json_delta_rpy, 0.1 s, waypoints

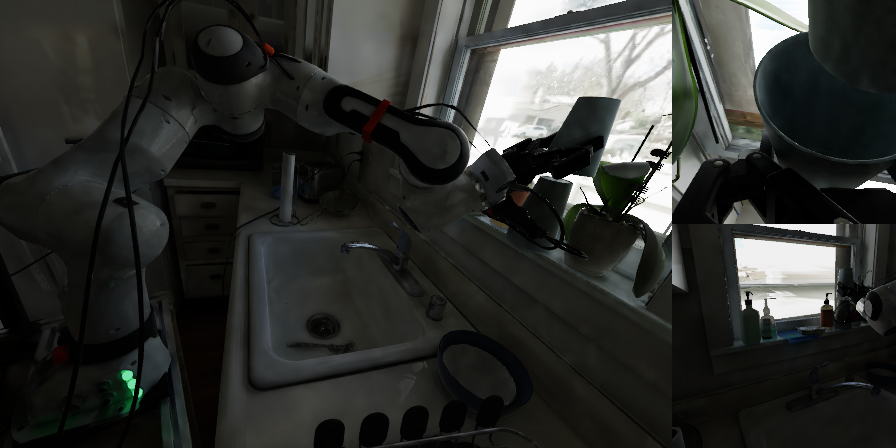R 754 -324 487, 73 -41 54, 48 88 0, 76. Camera 85 -500 506, 55 72 -42, 82 -56 11

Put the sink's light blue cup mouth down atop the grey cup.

{"arm": {"position": {"x": 6.3, "y": 7.9, "z": -0.4}, "rotation": {"roll": 0.2, "pitch": 0.4, "yaw": 0.4}, "grip": 0.42}}
